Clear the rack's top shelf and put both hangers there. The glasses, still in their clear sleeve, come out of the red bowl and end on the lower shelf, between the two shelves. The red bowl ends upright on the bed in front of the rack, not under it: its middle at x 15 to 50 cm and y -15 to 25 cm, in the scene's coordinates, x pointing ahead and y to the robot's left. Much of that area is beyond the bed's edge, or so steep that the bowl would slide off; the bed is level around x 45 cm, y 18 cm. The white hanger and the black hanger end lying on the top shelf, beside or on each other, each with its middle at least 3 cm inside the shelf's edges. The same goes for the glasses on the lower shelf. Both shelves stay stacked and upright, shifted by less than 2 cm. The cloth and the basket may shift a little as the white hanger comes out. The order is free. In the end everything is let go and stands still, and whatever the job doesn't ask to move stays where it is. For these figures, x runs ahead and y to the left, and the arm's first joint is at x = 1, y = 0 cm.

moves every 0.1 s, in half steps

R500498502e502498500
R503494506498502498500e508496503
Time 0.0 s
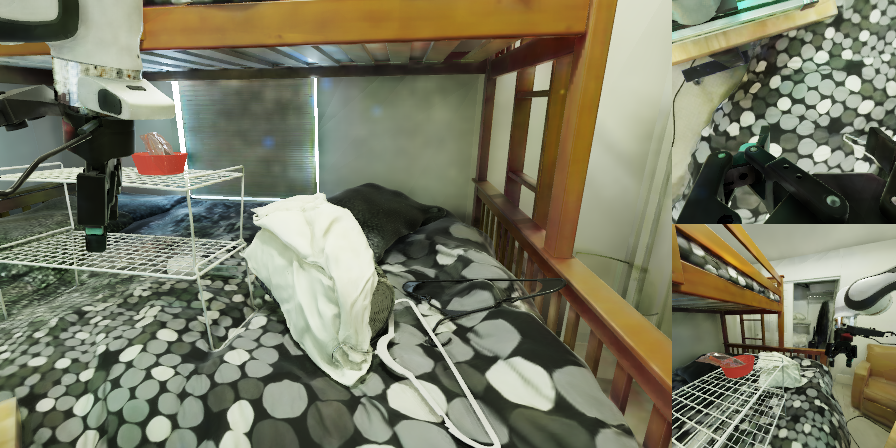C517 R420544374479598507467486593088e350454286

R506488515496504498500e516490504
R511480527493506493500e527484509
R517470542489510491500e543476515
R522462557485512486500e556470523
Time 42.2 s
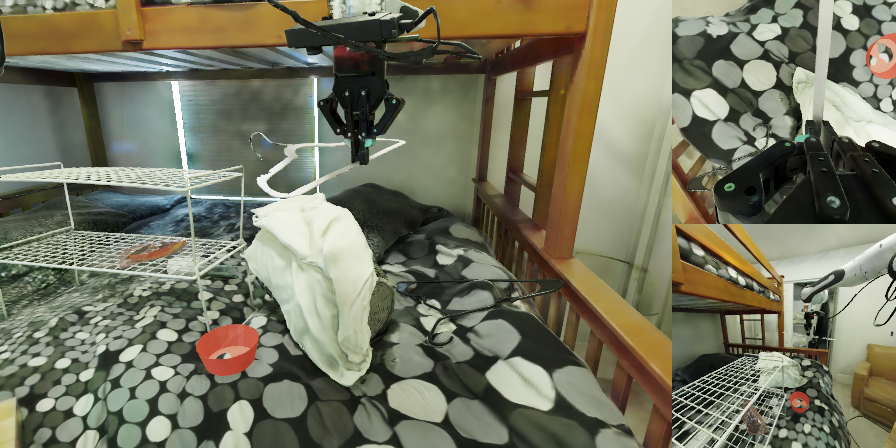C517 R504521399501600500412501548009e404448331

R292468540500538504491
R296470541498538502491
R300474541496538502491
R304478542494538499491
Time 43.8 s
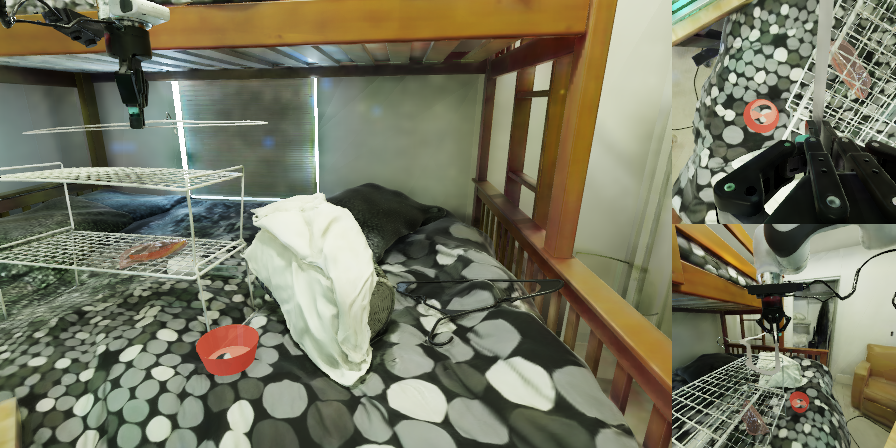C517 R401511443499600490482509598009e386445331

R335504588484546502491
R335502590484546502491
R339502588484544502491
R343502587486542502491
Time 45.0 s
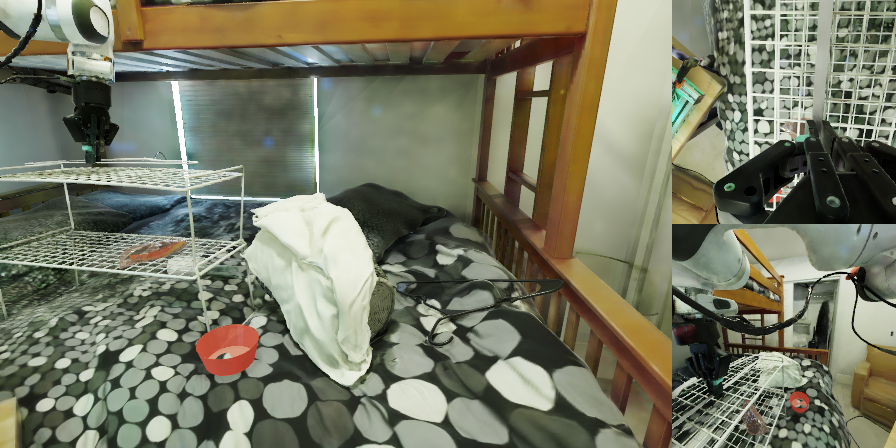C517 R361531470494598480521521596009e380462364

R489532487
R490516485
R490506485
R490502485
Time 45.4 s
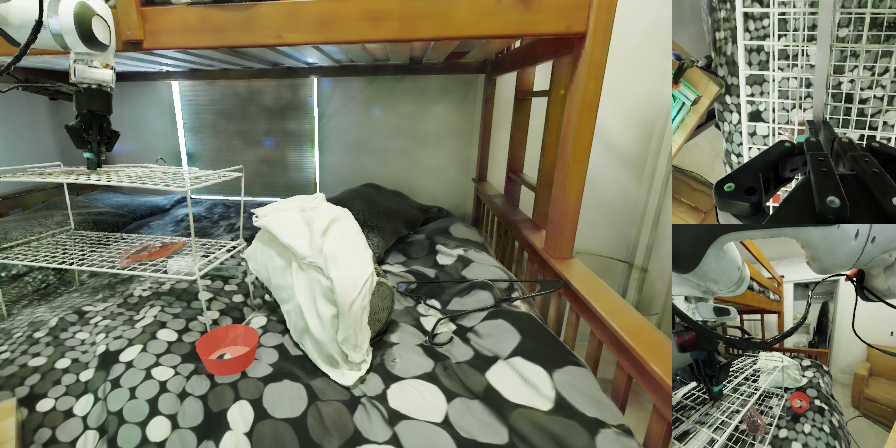C517 R361535470494598480522521595009e380462365

R490502485
R490500485
R492498485
R493496489
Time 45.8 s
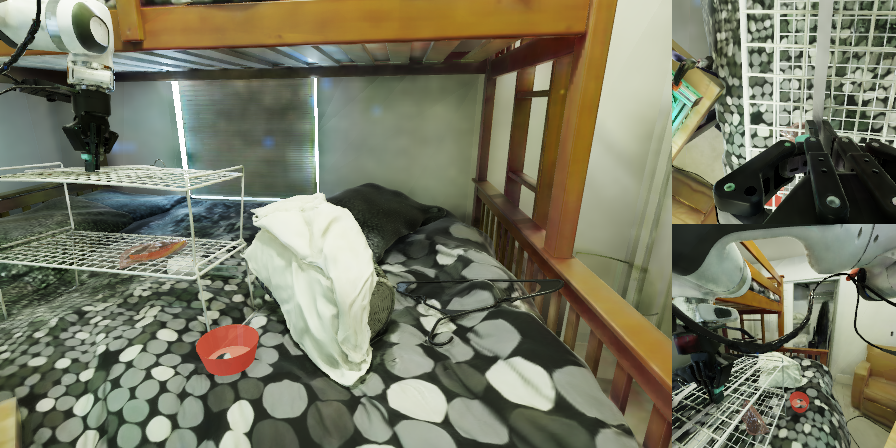C517 R360536469493598480521521596009e380461364

R497496492
R498498498
hold
hold
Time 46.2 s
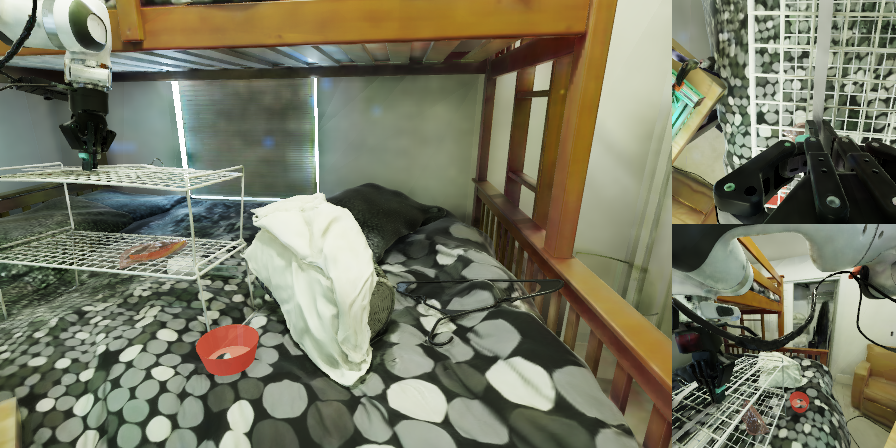C517 R360535468493598480521521596009e380460362

R500502504
R500502504
R500502504
R500502504
R500502504
R500502504
R500502504
R500502504500500500519
R500502504500500500519
R500480504500500500518
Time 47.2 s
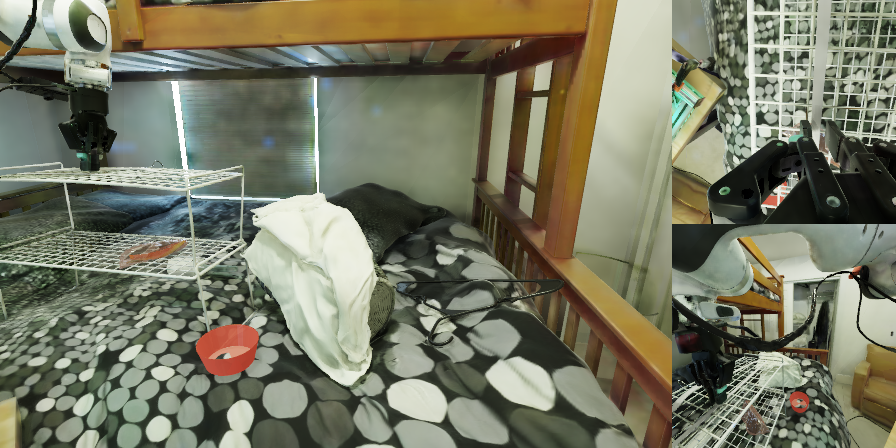C517 R360535468493598481521520596024e380460362

R500458504500500500509
R504418502
R507386495
R532384484498494500500
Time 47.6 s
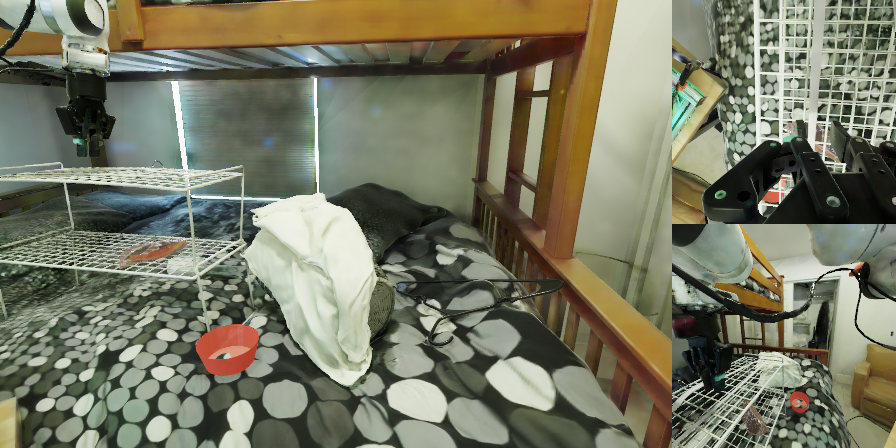C517 R360525468493598482521519596028e380460362

R553396474500490498500
R602434457503482494500
R644464440505472493500
R680488420505466489500
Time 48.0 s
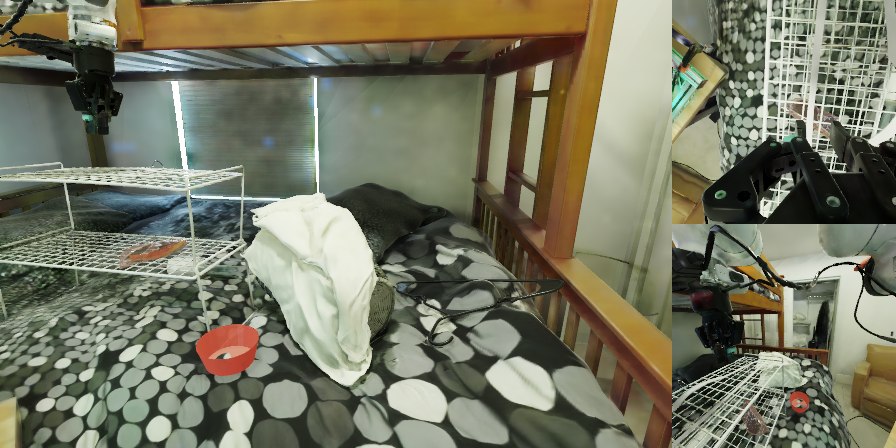C517 R372515466495599485515516598028e382457358

R696500406508464487500
R699506398510462487500
R696508394512460487500
R690510391512458487500
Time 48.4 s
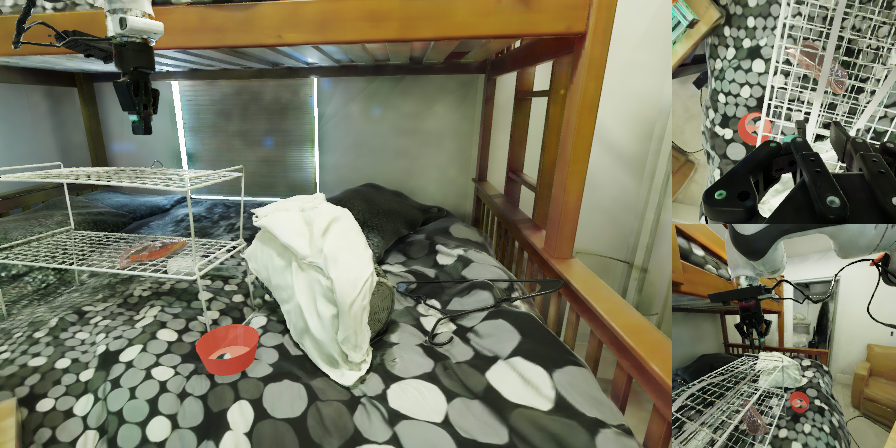C517 R401515457501599490501510599028e387450345

R688512391512458485500
R685516395510458485500
R685518399510458485500
R684522407510458485500
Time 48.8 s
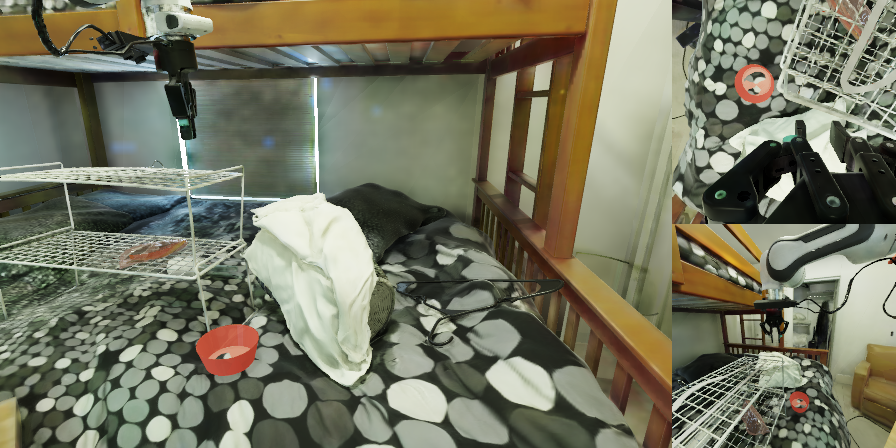C517 R429517446507600497485504599028e390446333

R684526411510458485500
R683530416508460485500
R682534420508460485500
R681538428506460485500
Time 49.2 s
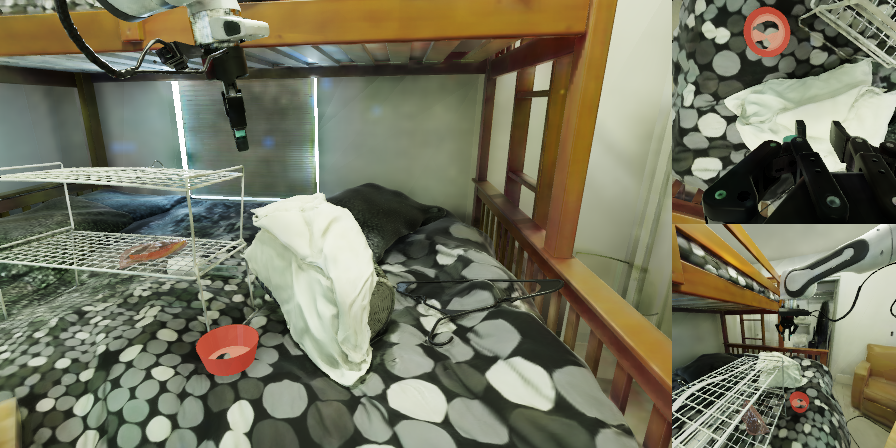C517 R458521436512599505470499595028e392445327

R681540432506460485500
R680544438504460484500
R681550448504460484500
R680558458504460486500
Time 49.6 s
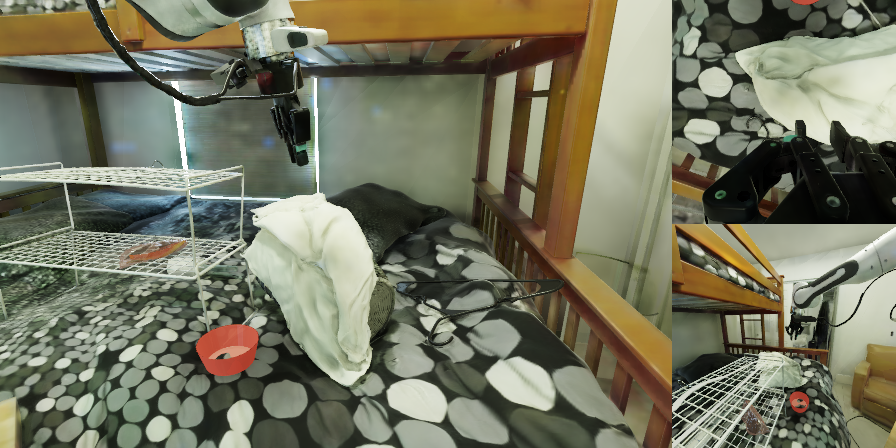C517 R485527426519598512455498589028e397445327

R681564465503462488500
R685566469503462488500
R690564474504462486500
R689574484502464486500
